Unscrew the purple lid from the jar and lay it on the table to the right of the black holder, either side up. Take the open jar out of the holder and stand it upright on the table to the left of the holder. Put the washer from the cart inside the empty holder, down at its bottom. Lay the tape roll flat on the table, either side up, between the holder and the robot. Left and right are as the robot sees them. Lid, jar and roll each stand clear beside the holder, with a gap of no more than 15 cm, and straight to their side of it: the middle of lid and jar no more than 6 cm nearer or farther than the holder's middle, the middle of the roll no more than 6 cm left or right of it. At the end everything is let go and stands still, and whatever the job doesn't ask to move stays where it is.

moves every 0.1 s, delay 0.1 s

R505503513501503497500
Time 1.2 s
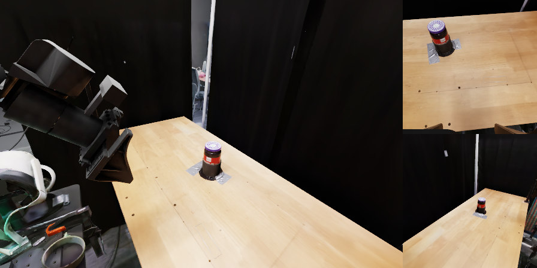C529 R464565321563568537550500414075

R511507527501506494500
R513510531502508493500
R517518535501510493500
R520524533501514494500
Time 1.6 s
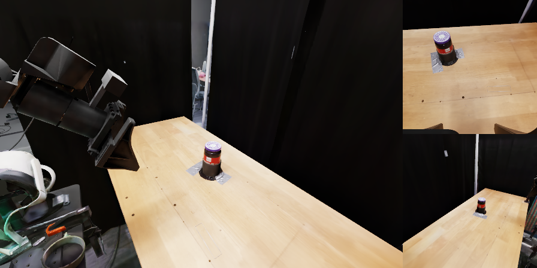C529 R466563329569561538549499413074

R521528534500515493500
R520529535501515493500
R521528534501516492500
R521526534502516491500
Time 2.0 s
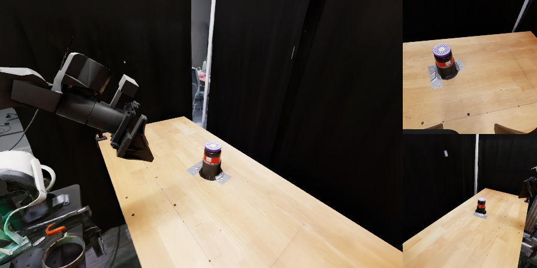C529 R471567341578554532541496409074

R521524535502516491500
R521520536502516490500
R521515536503515489500
R522509538505515488500
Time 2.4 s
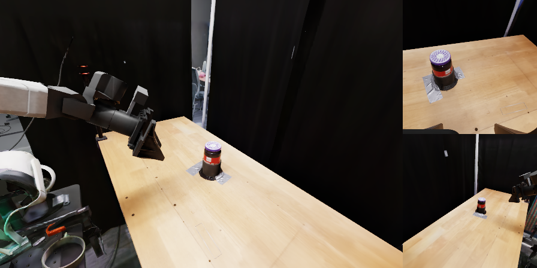C529 R477575355586547521528492404074

R522507538505515488500
R519507534505514489500
R518511534504513489500
R517514534503513489500
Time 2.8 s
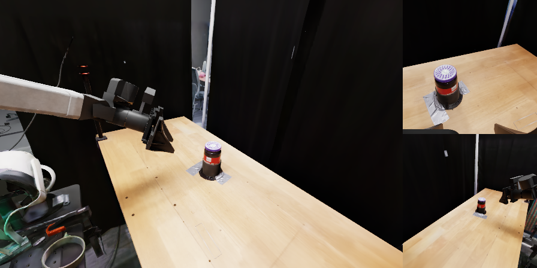C529 R483576367593535513517494402074

R515514530502512491500
R514516531502512491500
R514516532502513491500
R511514526502511492500
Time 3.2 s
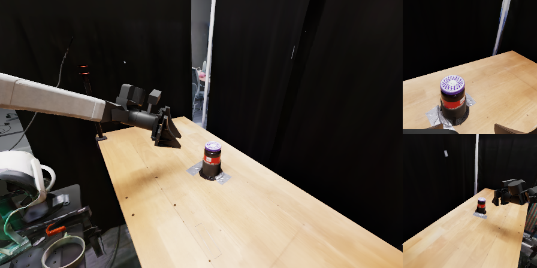C529 R488578377596527506507494400074

R512518527501510492500
R514521527501511492500
R513518522500509494500
R516522515498507495500
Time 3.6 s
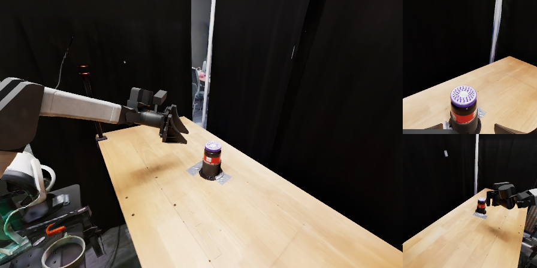C529 R493579387598517498498500400074

R518522508496505496500
R522521509497505496500
R517522506496504497500
R518522499495503499500
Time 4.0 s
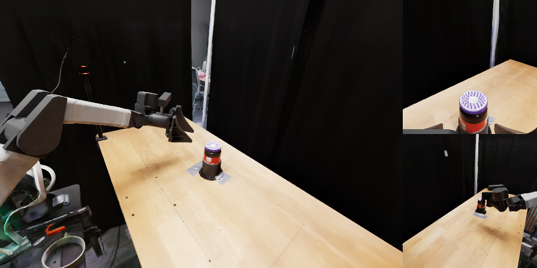C529 R498581392599512495494502400074

R518521494494503500500
R519520493495503500500
R518521493495502500500
R515523495495501501500
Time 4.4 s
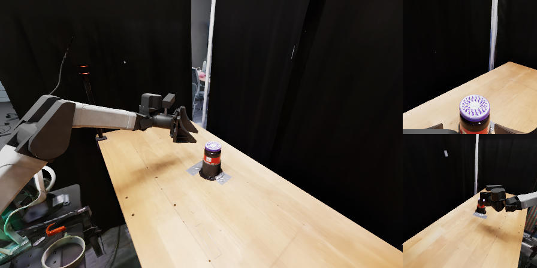C529 R502582392599510493492502400074

R513525497495501501500
R513525499495500501500
R513525499495500501500
R510524499495499502500
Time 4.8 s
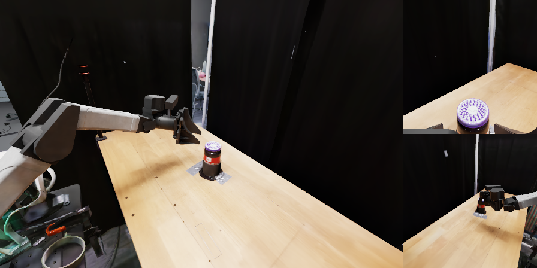C529 R505583391599508491491502400074

R508522498495499502500
R506521499495499502500
R505521500495499502500
R504522500495499502500
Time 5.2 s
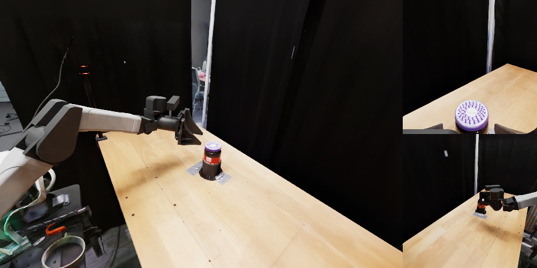C529 R506583391599508490490502400074

R504522500496499503500
R504521500496499503500
R503515499497499502500
R501508499
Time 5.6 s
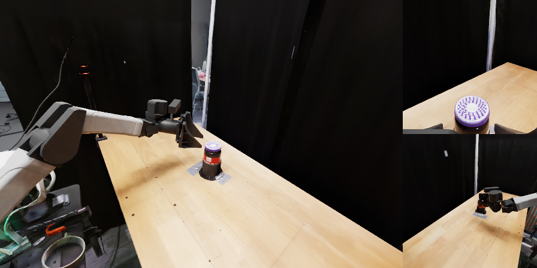C529 R507587391599509491491499400074

hold
hold
hold
hold
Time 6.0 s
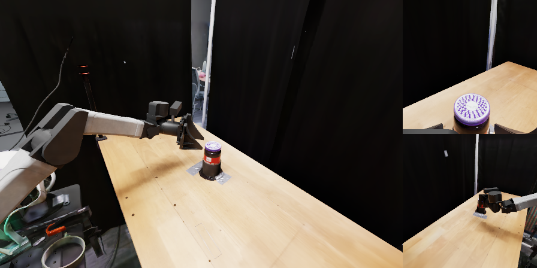C529 R508588391599509491491498400074

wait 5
R508502497
R516504494
R516504494
R521503494
R522504497
R521503500
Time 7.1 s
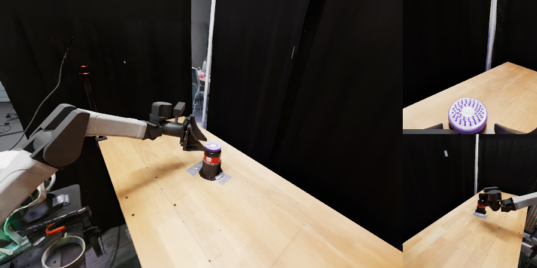C529 R513588388599509491491498400074

R515504501
R513504500
R512504501
R513505501
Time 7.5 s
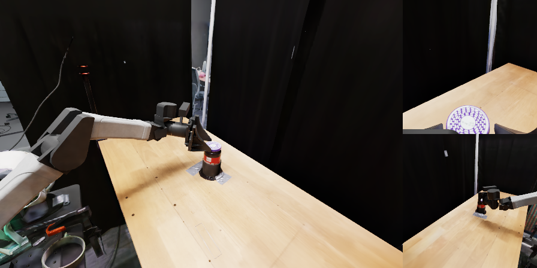C529 R516588389599509491491499400074

R513505500
R514505498
R513505498
R510505498
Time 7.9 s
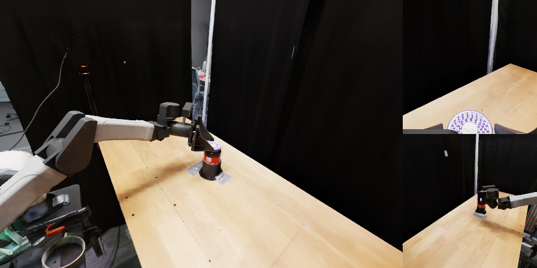C529 R519588389599509491491499400074

R507505499
R504505500
R504505500
R504505500
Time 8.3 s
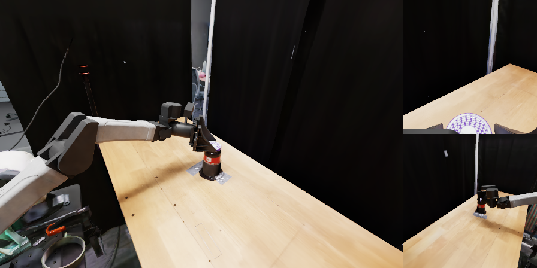C529 R520588388599509491491498400074

R504504500
R503504500
R502503499
R502501499
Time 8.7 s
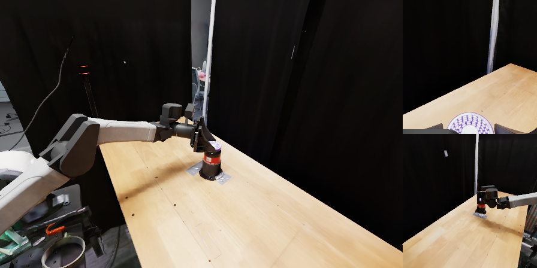C529 R520589389599510491491498400074

hold
hold
hold
hold
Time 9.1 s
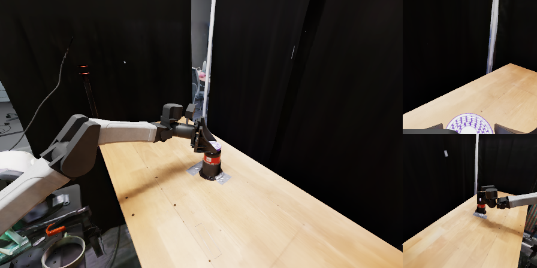C529 R521590388599510491491498400074

hold
R499500500500500500495
R499500500500500500495
R499500500500500500490
R499500500500500500490
R499500500500500500490
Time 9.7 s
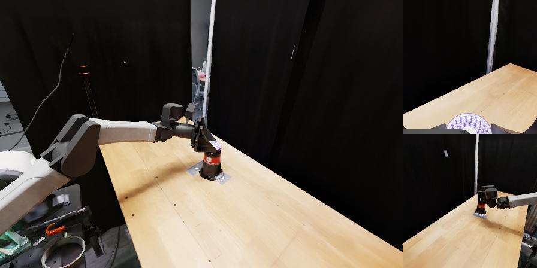C529 R521590388599510491491498400064

R499500500500500500490
R499500500500500500495
R499500500500500500495
R499500500500494500495
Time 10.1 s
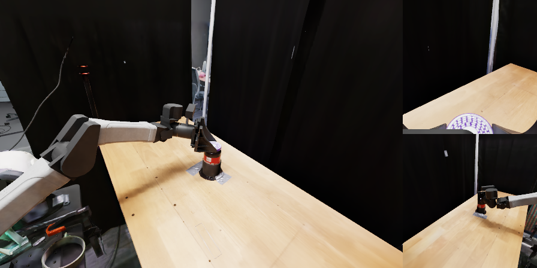C529 R521590388599510491492498400063

R500500501500488500505
R499501501500481500500
R499501503500476501500
R499501503499474501500
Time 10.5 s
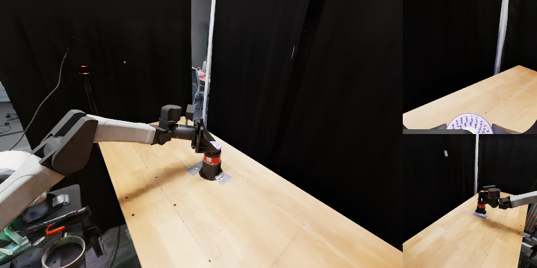C529 R521589389600509503503499400063

R499501504499473501500
R498501503499472501500
R498502503499472501500
R498502502499471501500
